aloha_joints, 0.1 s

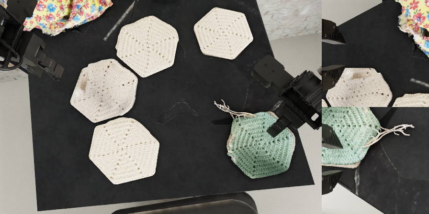R joints -39 -70 50 -116 -127 80 -55, 294 -295 30, 0 0 -100, 57 -82 -1, 44. L joints 66 142 53 -73 122 71 9, 500 271 99, 0 0 -100, -42 -91 0, 43. Camera 136 -19 853, 29 2 -96, -14 -99 -6
[1.153, 2.483, 0.928, -1.268, 2.128, 1.235, 0.151, 0.40, -0.689, -1.219, 0.867, -2.029, -2.225, 1.394, -0.958, 0.41]

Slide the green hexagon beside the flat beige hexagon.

[1.153, 2.483, 0.928, -1.268, 2.128, 1.235, 0.151, 0.40, -0.723, -1.228, 0.919, -2.037, -2.184, 1.369, -0.920, 0.40]
